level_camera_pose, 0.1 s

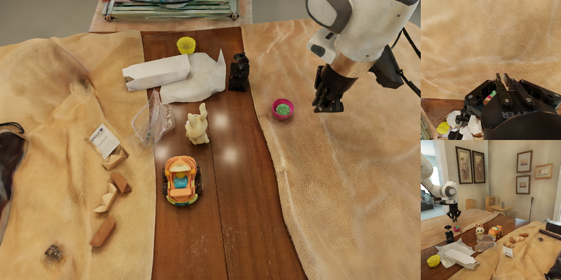R 276 611 409, -2 100 3, 8 4 -100, 18. Camera 685, -1 89 45, 100 1 0
R569653352498600503508504400018

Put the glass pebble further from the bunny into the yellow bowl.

R561633358498600504526505404000
